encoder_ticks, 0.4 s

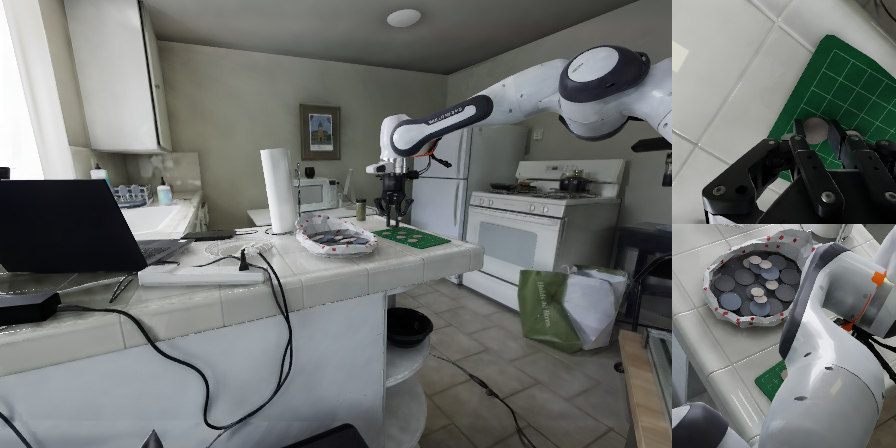R joints -38 45 41 -74 -30 109 -97, 719 -140 30, -1 -1 -100, -98 -18 1, 28. Camera 230 694 237, 65 -73 -21, -75 -67 -2
1611,2558,2513,1203,1704,3285,939,28

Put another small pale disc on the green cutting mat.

1612,2565,2499,1194,1713,3308,957,19
